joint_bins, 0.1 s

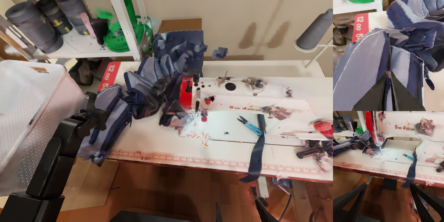R joints 26 22 -14 -114 -25 14 24, 326 -306 110, 91 18 -39, 19 -98 0, 99. L joints 27 -3 -6 70 5 -6 -50, 596 170 63, 71 -11 -70, -16 -99 0, 8. Camera 341 -175 592, 46 16 -87, 12 -99 -12

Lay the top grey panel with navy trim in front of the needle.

128 128 128 128 128 128 128 252 123 127 129 138 128 128 123 0
